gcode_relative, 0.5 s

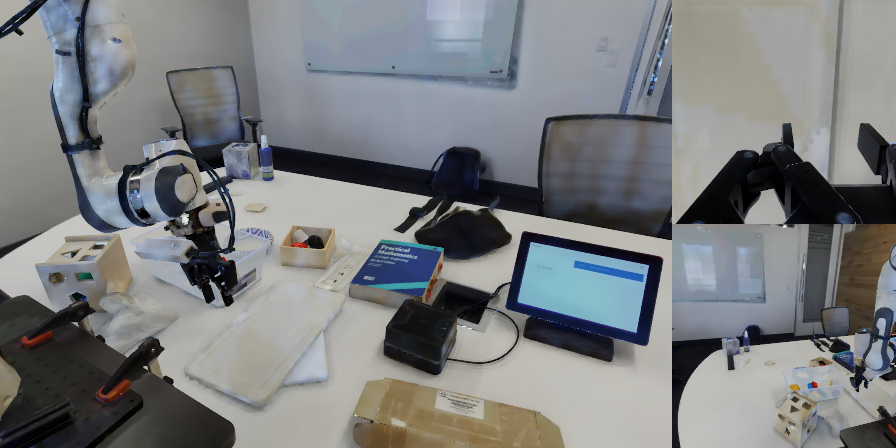R 422 -23 99, 0 -20 -98, -3 98 -20, 53. Camera -61 -625 642, 76 47 -45, 52 -86 -3

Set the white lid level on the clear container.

G91 G1 X2.7 Y-1.4 Z-36.6 A0.0 B0.0 C0.0 S53.2
